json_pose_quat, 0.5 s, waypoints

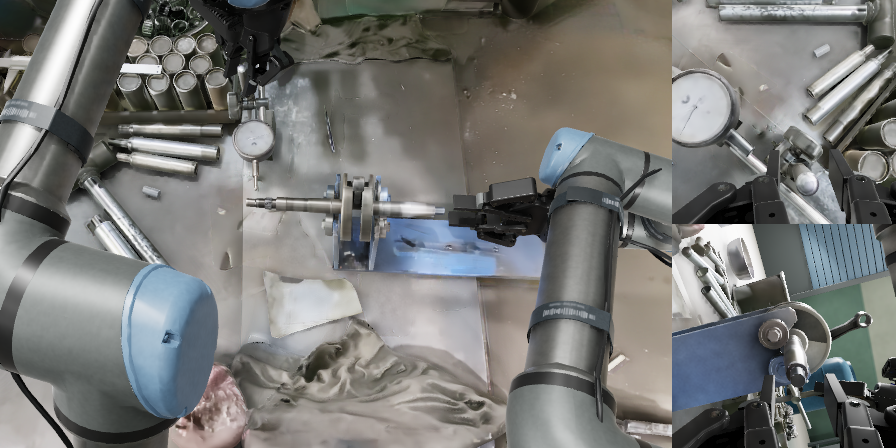R 633 -81 194, -35 94 -1, 21 10 97, 35. L 684 271 216, -37 16 -91, 39 92 0, 35. Camera 288 -41 1048, 29 12 -95, 40 -92 1
{"right": {"position": [0.633, -0.081, 0.194], "rotation": [0.205, 0.043, -0.711, -0.671], "gripper": 0.035}, "left": {"position": [0.684, 0.271, 0.216], "rotation": [0.203, -0.194, -0.959, -0.040], "gripper": 0.035}}

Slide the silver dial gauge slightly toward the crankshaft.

{"right": {"position": [0.635, -0.087, 0.194], "rotation": [0.206, 0.043, -0.711, -0.671]}, "left": {"position": [0.686, 0.268, 0.212], "rotation": [0.204, -0.195, -0.959, -0.039]}}
